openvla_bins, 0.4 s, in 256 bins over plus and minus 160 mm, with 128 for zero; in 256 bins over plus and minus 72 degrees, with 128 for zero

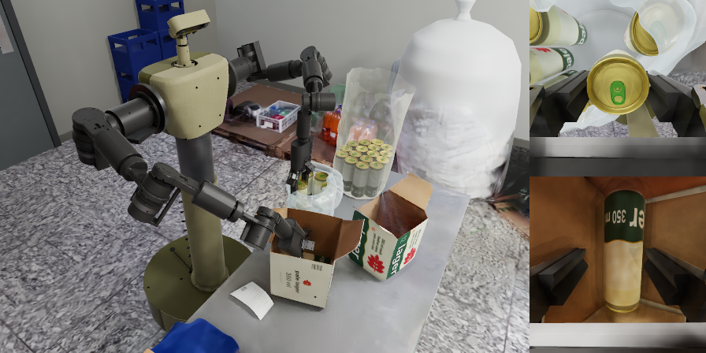R 143 261 1225, 40 48 78, -24 88 -42, 62. L 127 42 1361, 0 82 57, -64 44 -63, 54. Camera 982, 0 -83 -56

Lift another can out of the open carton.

128 145 139 128 128 128 212 125 138 133 128 128 128 134
